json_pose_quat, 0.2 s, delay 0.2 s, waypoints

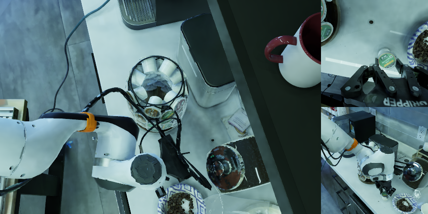R 608 -5 49, 4 3 -100, 45 -89 -1, 47. Camera 628 -86 1157, 0 27 -96, 100 0 0
{"arm": {"position": [0.608, -0.005, 0.049], "rotation": [0.011, -0.972, -0.232, -0.025], "gripper": 0.047}}

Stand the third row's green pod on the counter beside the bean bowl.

{"arm": {"position": [0.608, -0.012, 0.047], "rotation": [0.010, -0.971, -0.237, -0.014], "gripper": 0.037}}
